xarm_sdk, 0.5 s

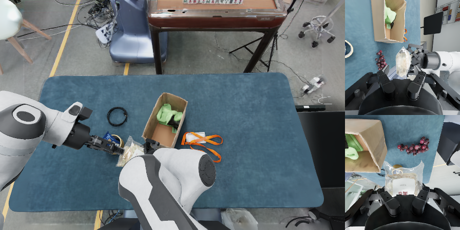R 348 112 224, 17 64 -75, -97 24 -1, 74. L 363 172 288, -19 -72 -66, -17 -64 75, 75. Camera 250 -20 880, 39 1 -92, 3 -100 0
right.set_servo_cartesian([347.6, 112.5, 223.9, -179.4, 41.6, -103.7])
right.set_gripper_position(740)
left.set_servo_cartesian([363.3, 172.4, 287.8, 131.4, -0.2, -15.0])
left.set_gripper_position(748)

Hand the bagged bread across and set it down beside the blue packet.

right.set_servo_cartesian([347.5, 112.4, 223.9, -179.4, 41.6, -103.8])
right.set_gripper_position(736)
left.set_servo_cartesian([355.4, 140.4, 260.0, 131.6, -0.2, -14.4])
left.set_gripper_position(752)
